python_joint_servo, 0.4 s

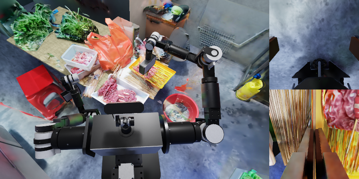R joints 22 87 -6 -65 112 95 14, 486 -155 145, 0 0 -100, 74 -67 0, 2. L joints -118 -109 86 -116 33 143 -21, 408 471 -104, -7 2 -100, 66 -75 -6, 74. Camera -184 -32 1048, 51 -2 -86, -5 -100 0
right.servo_j([0.388, 1.521, -0.113, -1.132, 1.955, 1.653, 0.240])
right.gripper.move(0.002)
left.servo_j([-2.058, -1.902, 1.509, -2.018, 0.578, 2.498, -0.368])
left.gripper.move(0.074)

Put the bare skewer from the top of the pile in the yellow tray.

right.servo_j([0.363, 1.511, -0.126, -1.089, 1.935, 1.650, 0.186])
right.gripper.move(0.000)
